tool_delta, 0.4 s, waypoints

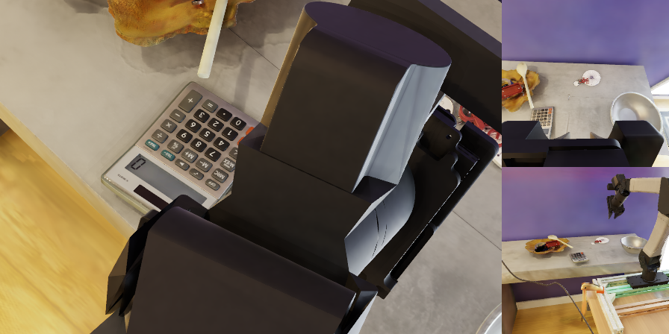R 69 480 192, 43 69 58, 77 6 -64, 33. Camera 763, 0 91 41, 100 0 0

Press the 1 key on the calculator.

R466456539499491510481
